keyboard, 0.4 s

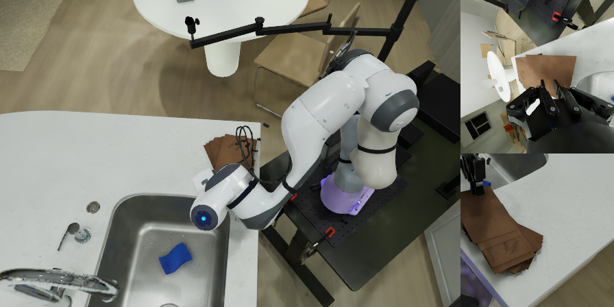R -3 965 515, 16 72 67, -21 69 -69, 27. Camera 1039, 0 84 55, 100 -1 0

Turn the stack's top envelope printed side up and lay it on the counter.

> a6 s17 i6 l2 z9
